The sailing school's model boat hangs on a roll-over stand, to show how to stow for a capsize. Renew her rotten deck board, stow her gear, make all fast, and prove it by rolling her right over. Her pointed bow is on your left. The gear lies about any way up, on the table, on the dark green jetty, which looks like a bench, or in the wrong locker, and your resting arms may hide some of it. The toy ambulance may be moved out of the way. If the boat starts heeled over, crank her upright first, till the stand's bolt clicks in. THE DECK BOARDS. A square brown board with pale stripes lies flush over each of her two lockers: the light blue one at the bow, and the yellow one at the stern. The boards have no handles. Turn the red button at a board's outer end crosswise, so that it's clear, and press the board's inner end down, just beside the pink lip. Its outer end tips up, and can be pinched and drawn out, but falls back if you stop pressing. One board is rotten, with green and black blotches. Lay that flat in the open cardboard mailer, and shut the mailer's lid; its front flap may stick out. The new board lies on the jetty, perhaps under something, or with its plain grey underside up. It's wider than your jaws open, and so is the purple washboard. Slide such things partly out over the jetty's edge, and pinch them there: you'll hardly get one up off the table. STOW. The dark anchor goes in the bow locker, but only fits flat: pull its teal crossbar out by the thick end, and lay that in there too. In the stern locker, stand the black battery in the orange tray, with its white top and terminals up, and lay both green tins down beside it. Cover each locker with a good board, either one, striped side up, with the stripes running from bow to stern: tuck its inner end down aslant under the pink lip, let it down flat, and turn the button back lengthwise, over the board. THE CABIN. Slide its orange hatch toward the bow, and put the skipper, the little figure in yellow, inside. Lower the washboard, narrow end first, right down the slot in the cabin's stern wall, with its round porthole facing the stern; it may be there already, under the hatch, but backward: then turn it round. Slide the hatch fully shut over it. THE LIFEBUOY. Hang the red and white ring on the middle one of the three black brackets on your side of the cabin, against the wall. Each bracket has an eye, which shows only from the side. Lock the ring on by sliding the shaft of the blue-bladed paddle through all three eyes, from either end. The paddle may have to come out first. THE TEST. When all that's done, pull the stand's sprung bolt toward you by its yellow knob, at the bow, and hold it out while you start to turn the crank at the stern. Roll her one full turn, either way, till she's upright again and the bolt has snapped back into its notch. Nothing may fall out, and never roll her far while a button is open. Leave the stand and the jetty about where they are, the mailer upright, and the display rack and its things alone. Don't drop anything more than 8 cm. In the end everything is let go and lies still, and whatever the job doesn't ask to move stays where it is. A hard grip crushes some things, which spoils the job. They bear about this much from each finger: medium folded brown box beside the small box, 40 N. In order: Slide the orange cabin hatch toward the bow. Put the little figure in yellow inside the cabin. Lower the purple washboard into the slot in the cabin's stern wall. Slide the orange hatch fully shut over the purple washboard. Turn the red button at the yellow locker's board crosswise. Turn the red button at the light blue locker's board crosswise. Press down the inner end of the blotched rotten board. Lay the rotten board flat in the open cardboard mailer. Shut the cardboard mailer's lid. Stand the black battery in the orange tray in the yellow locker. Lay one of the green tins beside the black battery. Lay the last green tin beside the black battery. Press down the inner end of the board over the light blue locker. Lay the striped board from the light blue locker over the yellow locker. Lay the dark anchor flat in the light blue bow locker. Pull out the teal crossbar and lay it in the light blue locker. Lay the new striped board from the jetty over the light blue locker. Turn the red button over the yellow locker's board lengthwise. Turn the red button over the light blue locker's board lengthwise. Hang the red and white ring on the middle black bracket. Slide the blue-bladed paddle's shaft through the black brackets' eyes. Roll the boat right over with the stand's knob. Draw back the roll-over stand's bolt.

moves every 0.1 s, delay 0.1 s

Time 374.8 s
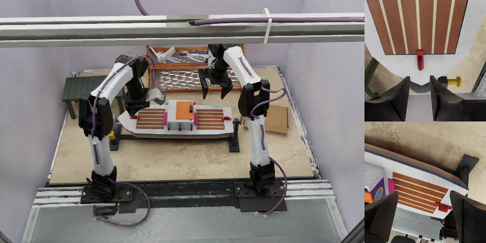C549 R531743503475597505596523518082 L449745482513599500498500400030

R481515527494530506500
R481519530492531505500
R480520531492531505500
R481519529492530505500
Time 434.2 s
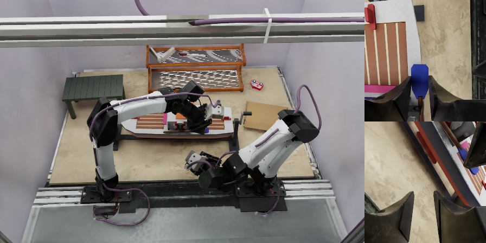C549 R516757435447526580552435556032 L522746460566575508496514401025

L542496502
L548496502502499497490
L548497503502498497490
L547500503501498498490
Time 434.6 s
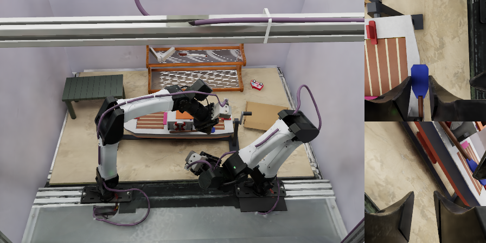C549 R516757435447526580552435556032 L530744459565575506494513401025

L547502504501497499490
L545508504500497500490
L539515504500497503490
L526523505500496506490
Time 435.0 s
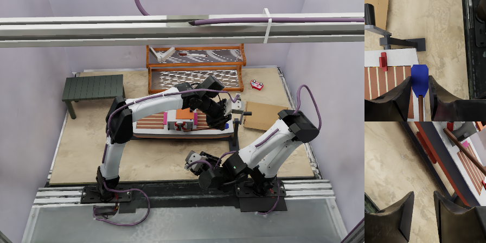C549 R516757435447526580552435556032 L543737459571570507494515401025

L521528504499496508490
L517530501498496509490
L518529501498496509490
L515530500497496509490
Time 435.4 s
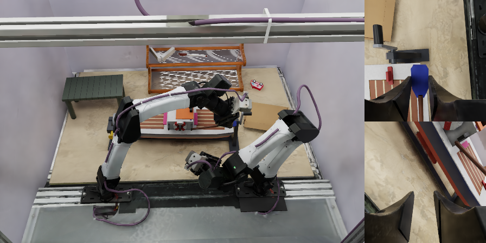C549 R516757435447526580552435556032 L550735460572569508494517402025

L512532500498495510490
L510534500499495512490
L510534500500495513490
L509534500502495515490
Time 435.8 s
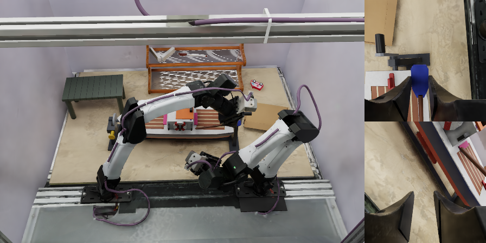C549 R516757435447526580552435556032 L554735460572569508495518402025

L505536499503494517490
L502538500504493519490
L500539500505493520490
L498539501504494518490
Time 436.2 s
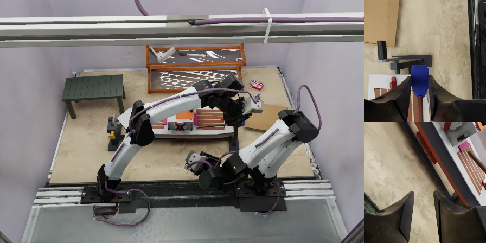C549 R516757435447526580552435556032 L557734459568572513495522402025

L495540502502495516490
L493539502501496514490
L495535503500496512490
L498533503500497510490
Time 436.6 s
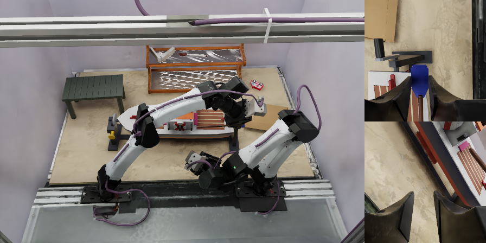C549 R516757435447526580552435556032 L557736459563576515496523403025

L500532503500497509490
L500532502500497509490
L500525500500498507490
L500513499500499504490
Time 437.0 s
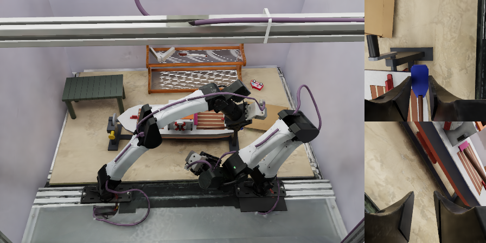C549 R516757435447526580552435556032 L557742460557580517496523403025

hold
L501492500
L501492501500499497490
L501494500
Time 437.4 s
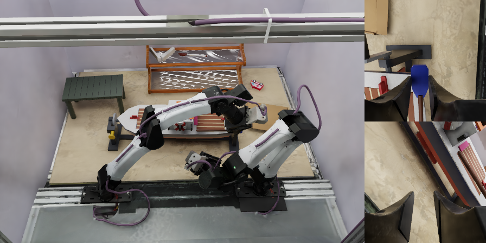C549 R516757435447526580552435556032 L556745459555582517495523403025

L501495500
L501495500
L501495500
L501495500
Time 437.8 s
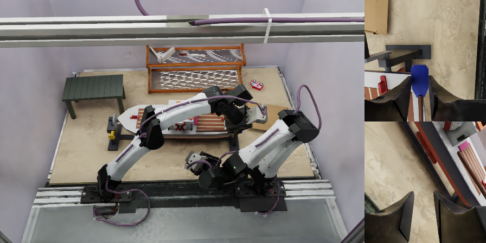C549 R516757435447526580552435556032 L556745459555582517496523403025

L500495501
L499496500
L499496500
L498497500
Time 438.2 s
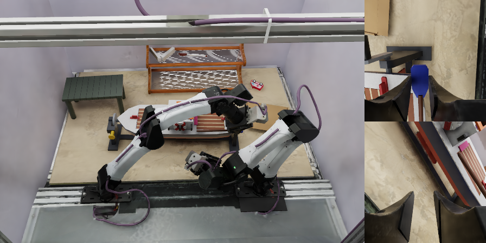C549 R516757435447526580552435556032 L557745459556581518497523403025

L498496500
L498496500
L499497501
hold
